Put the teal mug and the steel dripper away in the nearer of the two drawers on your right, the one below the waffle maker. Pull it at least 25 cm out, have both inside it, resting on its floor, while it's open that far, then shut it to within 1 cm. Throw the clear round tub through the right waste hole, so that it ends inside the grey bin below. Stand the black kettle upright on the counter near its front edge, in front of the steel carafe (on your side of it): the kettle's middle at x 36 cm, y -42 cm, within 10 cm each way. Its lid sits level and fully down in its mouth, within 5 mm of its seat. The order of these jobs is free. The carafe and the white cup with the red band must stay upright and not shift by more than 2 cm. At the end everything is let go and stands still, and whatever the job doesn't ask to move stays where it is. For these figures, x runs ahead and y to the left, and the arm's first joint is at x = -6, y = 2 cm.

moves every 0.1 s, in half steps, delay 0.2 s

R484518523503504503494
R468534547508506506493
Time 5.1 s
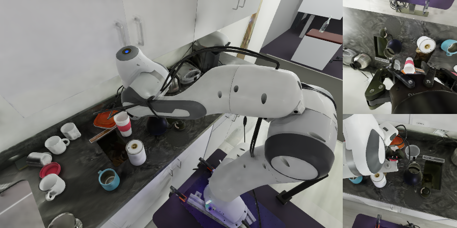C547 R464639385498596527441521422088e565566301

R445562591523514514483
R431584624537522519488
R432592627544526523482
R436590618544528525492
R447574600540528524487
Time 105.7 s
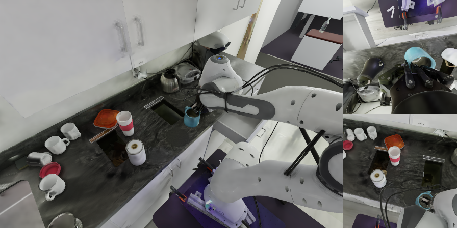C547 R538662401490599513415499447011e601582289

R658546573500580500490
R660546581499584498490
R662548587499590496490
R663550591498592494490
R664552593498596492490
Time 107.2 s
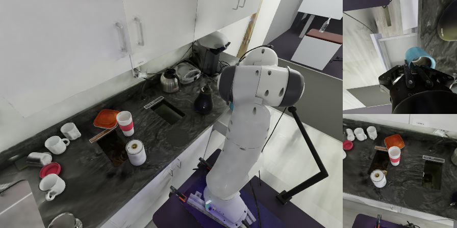C547 R621689444511599512447496584010e559573346

R617632596493564498490
R591646586496558501490
R571656580497554503490
R546646560499546502490
R528632546501540502490
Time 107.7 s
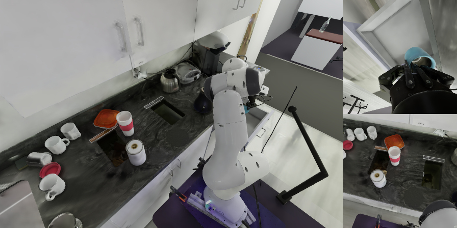C547 R643714459518598504481500598010e558598378

R514592535501530502490
R506556529502520501490
R504524528504514501490
R503504524506510500490
R502498520507508502490
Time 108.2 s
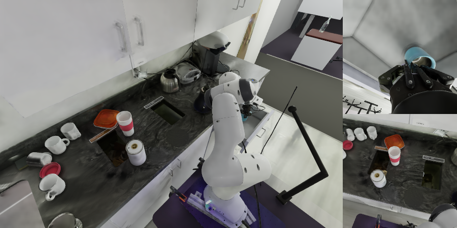C547 R647741463518598497498503600010e563619390

R501504516505508503490
R499504513504508501490
R499502511504508501490
R498502509504508501490
R498502509504508501490
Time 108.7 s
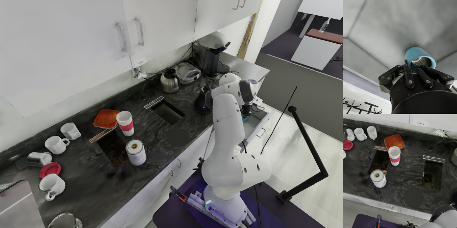C547 R648742465517598498499502600011e565622391

R498502509504506501490
R498502509502506499490
R498502509502506499490
R498502509502506499490
R498502509502506499528
R498500507502506499528
R492474509502506499528
R490442509504506499518
R483404507502506501509
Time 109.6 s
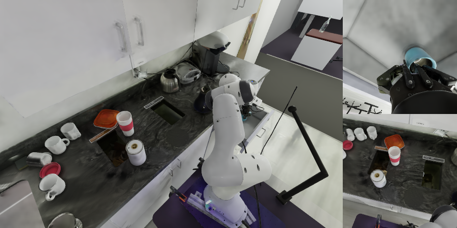C547 R647743465517598498499502600025e565622391

R474378497
R436360466495504505500
R400354435491504507500
R362362402488504510500
R337374380485506513500
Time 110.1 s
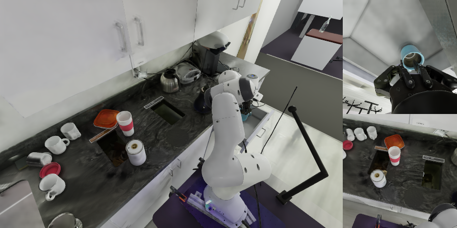C547 R646731468519598500500500600038e561615388

R321392362482506518500
R319404352481506520500
R321414345481506520500
R322418343479504523500
R322424343478504525500
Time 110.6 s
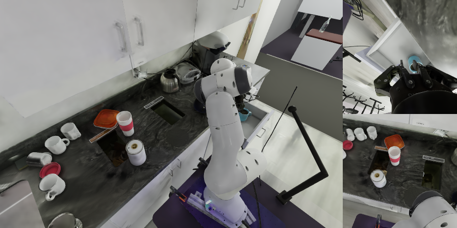C547 R621711455517598492500508600038e547595374

R322428343476504526500
R322432343477504527500
R324436342475504528500
R324440342475504528500
R326442342475504530500
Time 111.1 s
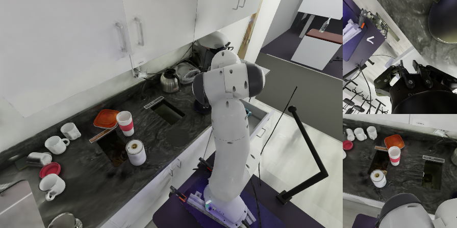C547 R592699434510597478499522597038e544577353

R328444343475502530500
R330444342475502530500
R332444342477500527500
R337444343478500525500
R341446344481498520500
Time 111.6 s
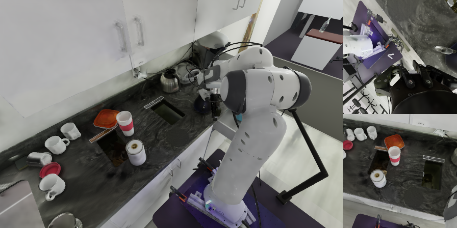C547 R563689412499593463497537593038e560568333

R347448344480498518500
R349452343482498516500
R347456342482500516500
R347460344483500513500
R349464343484498511500
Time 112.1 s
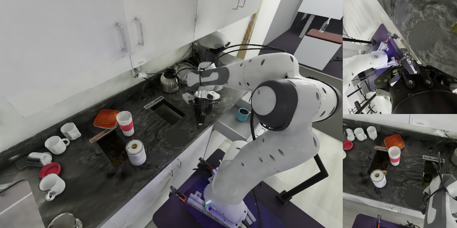C547 R533681390491588453491546588038e574567321

R352468347486498508500
R353472350487498506500
R353480357489498505500
R353486363491498505500
R352492367492498502500
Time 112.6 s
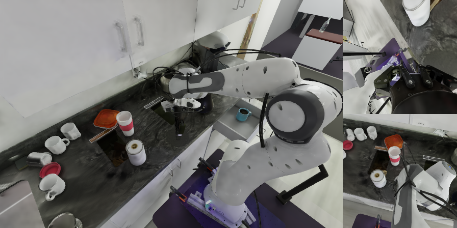C547 R503675367488584447486552584038e577568317

R354496373494500500500
R351504380495500497500
R349508387495500497500
R345508394496498495500
R342510399496498495500
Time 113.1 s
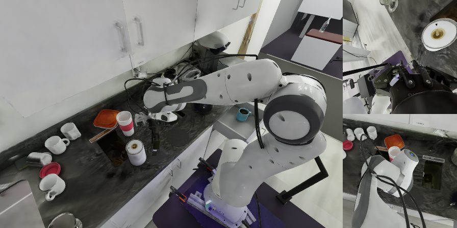C547 R473673344487582444482553583038e570566318

R339514402498498494500
R336516405498498494500
R334518408498500492500
R332520408498500492500
R329522411498500494500
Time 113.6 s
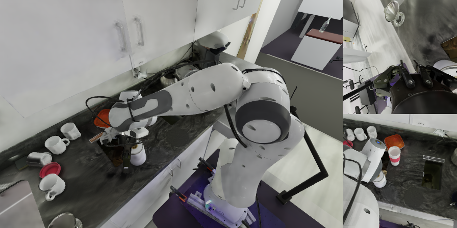C547 R444675325489582444479553582038e549566319

R327524412498500494500
R327526412498500494500
R325528412498502494500
R328530416
R333534419
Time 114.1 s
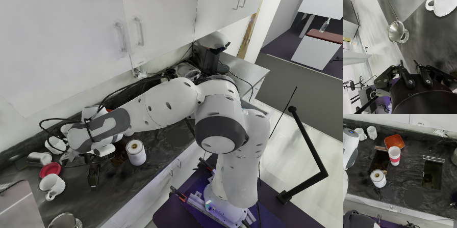C547 R413679308491582444479554582038e524573318

R364534433
R391534446499502496500
R432520467
R462504484
R483492492
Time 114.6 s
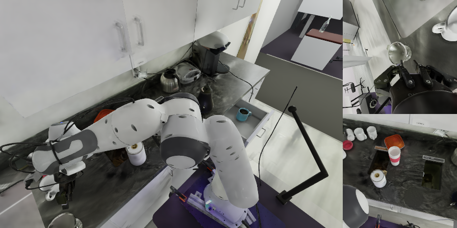C547 R388687295492582443479554581038e504586316

R496484495
R502482493
R507486494
R511490495
R512494497
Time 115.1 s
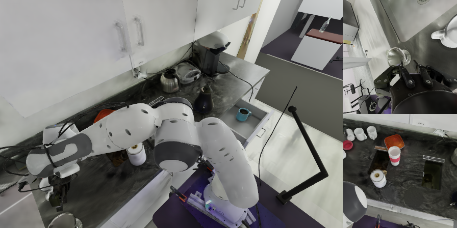C547 R383688294491582443480554582038e500590316

R511496501
R509498502
R507498502
R507500502
R506500500
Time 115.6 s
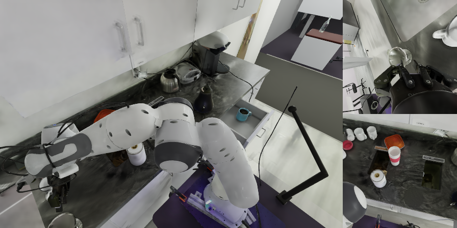C547 R384687293492582443480555581038e500589316

R506502500
R506502500
R504502501
hold
hold
hold
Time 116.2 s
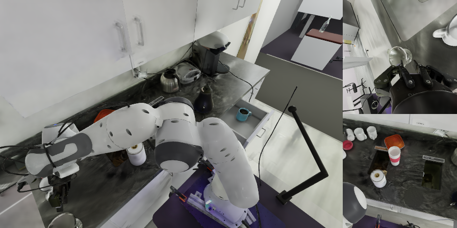C547 R385687293493582443481555581038e501589316

hold
R495510497504492491500
R493520491507486481500
R489532484507482475500
R476542482507484475500
R473558479506490484500
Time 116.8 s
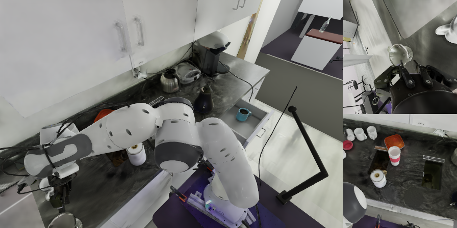C547 R387687292499583444480555581038e500590315

R473566477504494491500
R478566475503496495500
R483560476
R481542483
R477526492
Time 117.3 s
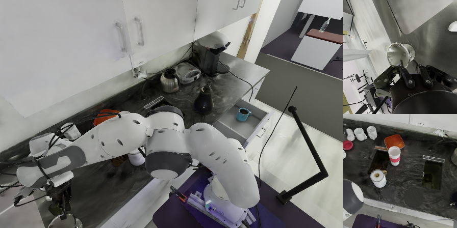C547 R387695287509584446480555581038e493597314

R474516497
R475510501
R475510501501502502462
R475510501501502502462
R477512500501502502465
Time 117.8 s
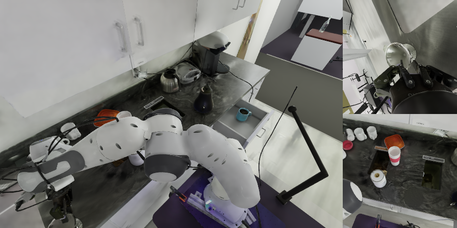C547 R388698286510584446480555581037e492599313

R484510501500500500474
R490506501500500500484
R496504501500500500491
R502502501500500500492
R504502501500500500492
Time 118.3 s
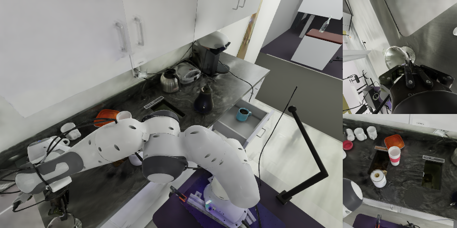C547 R384699286509584447480554582009e491601313

R504502501
R504502501
R504502501
R504502501
R504502501
R504502501
R504502501
R504502501
R504502501
R504502501
R504502501
R504502501
R504480501
R507456502
R529436515
R551418525
R597408547
R637406565
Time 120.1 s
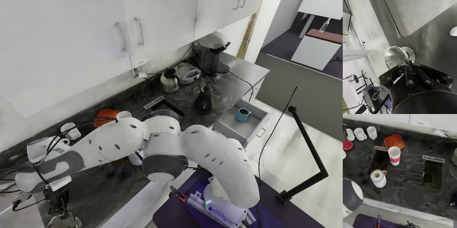C547 R385698287509585448480553582009e492599314

R668414579496500499492
R685422587
R692432589494502502492
R692440589495502504492
R687446588495502505492
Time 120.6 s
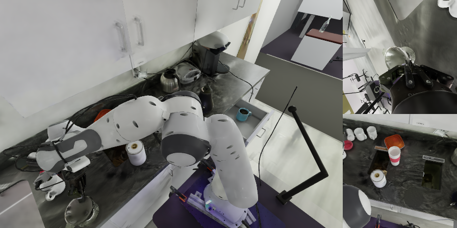C547 R406688301510585448483553583009e508583318

R683448587496502507492
R677450589496504507492
R671452589496504507492
R667452590496506507492
R665452590494506508492
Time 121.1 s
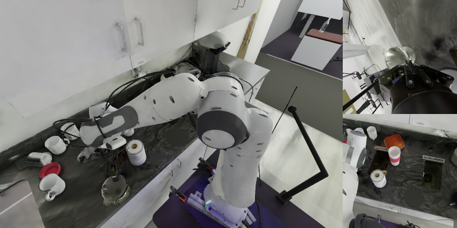C547 R438684321510584447486553583009e531570321

R663452591494506508492
R659452592494506508492
R653454594494506508492
R650454595492508509492
R646456598492510509492
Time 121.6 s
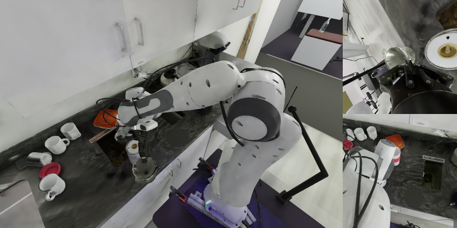C547 R468682342507585448490553584009e551566321

R643458601494510508492
R640462604494512508492
R636464605494514508492
R635466607494516508492
R634466612496518507492
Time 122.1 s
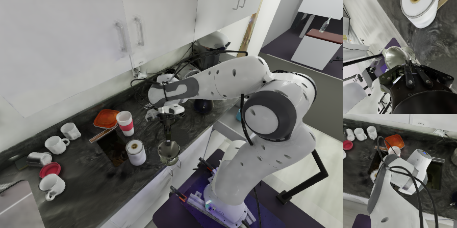C547 R497680364502585447497553584009e563566319

R633466616496520507492
R633468622495522505492
R634472626495524505492
R635478630495526504492
R635484632494528502492
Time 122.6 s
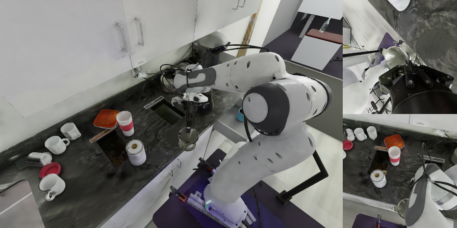C547 R524679384492585447508553584009e566566321

R638486633494530502492
R637490631494532502492
R635494632495534504492
R637498630495538504492
R639504629495538504492
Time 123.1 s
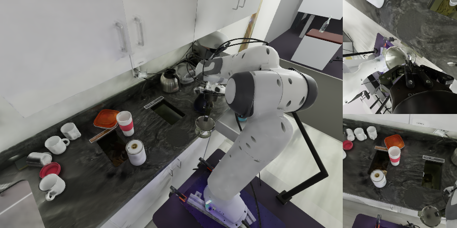C547 R552681405482585451526553581009e561568333

R642510626495540504492
R645516623497540505492
R649524616497538505492
R652530609497538505492
R653538598497536505492
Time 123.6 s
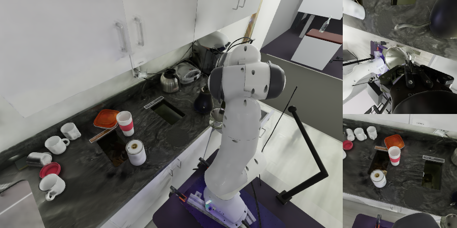C547 R580686424469585457548553570009e556577355

R651546592500534506492
R648558581500530506492
R644568573500528508492
R636582563500524508492
R631594558502522508492
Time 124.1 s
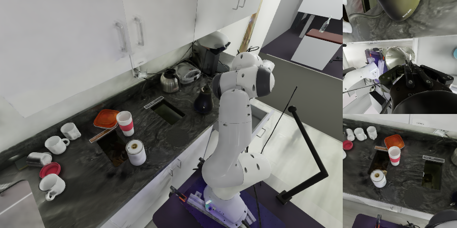C547 R612698436459585467565553554009e566595375

R614610551502518506492
R598624545502518506492
R564622542502514506492
R539618543501512504492
R517588545502508501492
